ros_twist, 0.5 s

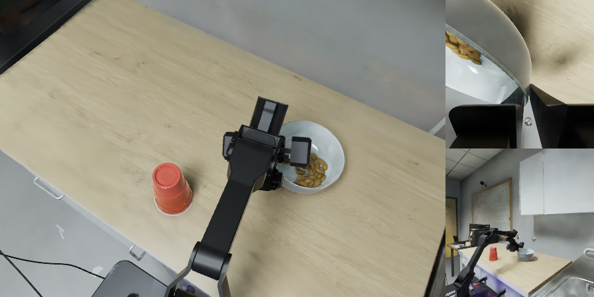R 572 87 78, 62 3 -79, -31 93 -21, 4. Camera 179 -15 756, 42 25 -87, 51 -86 0

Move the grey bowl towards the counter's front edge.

twist: {linear: {x: 0.001, y: 0.000, z: -0.002}, angular: {x: 0.00, y: 0.00, z: 0.00}}
gripper: {position: 0.000}
